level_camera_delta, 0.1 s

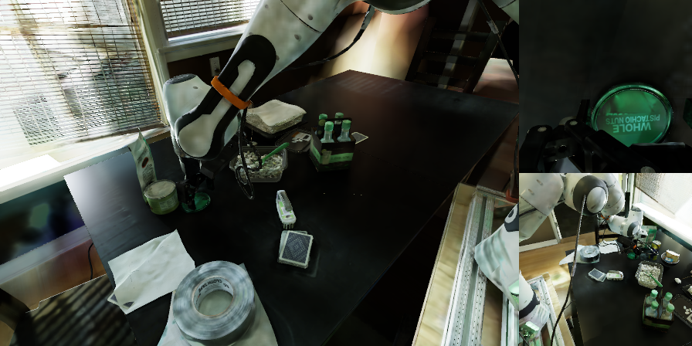R -187 504 570, -3 100 1, -43 -1 -90, 88. Camera 531, -2 59 81, 100 4 0

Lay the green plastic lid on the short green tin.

R501500501500500499501
